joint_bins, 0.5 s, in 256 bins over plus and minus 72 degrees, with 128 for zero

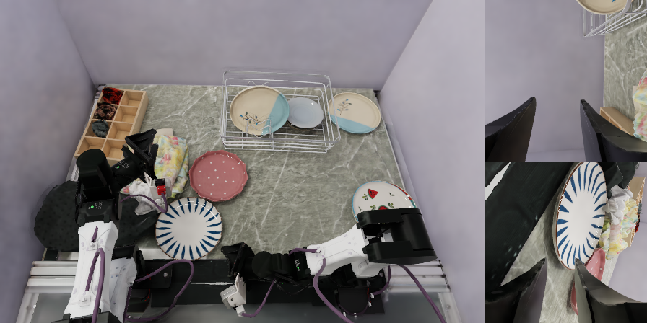R joints 92 88 22 35 12 -67, 46 53 63, 17 85 -49, 35 41 84, 32. L joints 10 40 30 -3 54 93, 282 240 277, 70 -70 -12, -17 0 -99, 50. Camera -187 50 964, 51 -4 -86, -1 -100 4

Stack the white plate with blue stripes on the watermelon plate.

121 153 135 149 121 123 94 128 128 128 128 128 128 147
